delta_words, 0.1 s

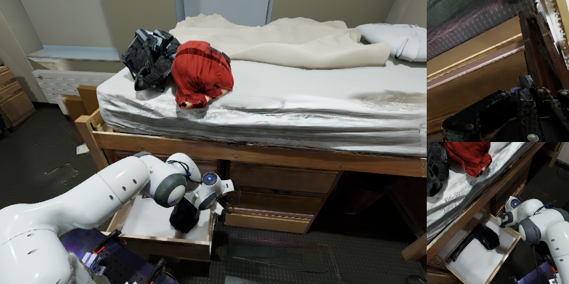R 62 1059 726, 22 94 28, -81 1 58, 1. Camera 403, 0 64 77, 100 0 0

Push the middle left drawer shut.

R left 40 up 13 near 45 tipnear 4 ccw 6 tipleft 2
